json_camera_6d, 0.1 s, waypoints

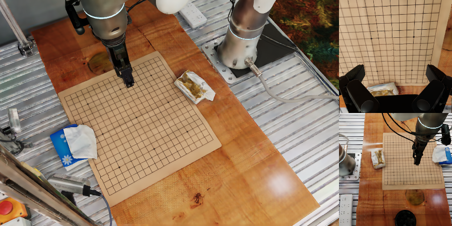R -153 -123 989, 1 45 89, -45 -79 41, 93. Camera 991, 2 -46 -89
{"arm": {"position": [-0.153, -0.123, 0.989], "rotation": [-0.891, 0.411, -0.193, -0.454, -0.793, 0.407], "gripper": 0.093}}

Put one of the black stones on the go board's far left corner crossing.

{"arm": {"position": [-0.154, -0.126, 0.991], "rotation": [-0.891, 0.411, -0.193, -0.454, -0.793, 0.407], "gripper": 0.093}}
